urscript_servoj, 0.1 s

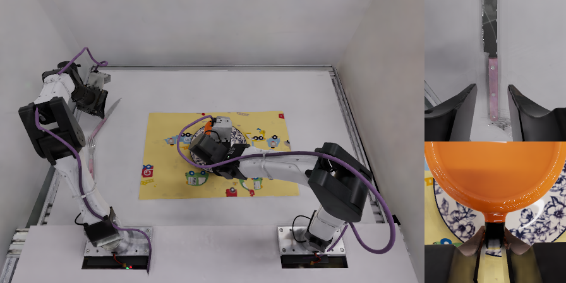R joints 59 100 61 -18 36 49, 269 -2 85, 73 7 -68, 2 -100 -8, 15. L joints 20 130 108 -51 14 39, 461 454 56, 34 -12 -93, -35 -94 0, 35. Camera -111 12 851, 49 0 -87, 0 -100 0
servoj([1.0382, 1.7478, 1.0607, -0.3168, 0.6279, 0.8625]) # right
rq_move(214) # right
servoj([0.3532, 2.2713, 1.8853, -0.8892, 0.2372, 0.6820]) # left
rq_move(156) # left

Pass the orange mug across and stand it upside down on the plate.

servoj([1.0373, 1.7590, 1.0459, -0.3762, 0.6698, 0.8596]) # right
rq_move(255) # right
servoj([0.3553, 2.2727, 1.8751, -0.8915, 0.2376, 0.6825]) # left
rq_move(155) # left
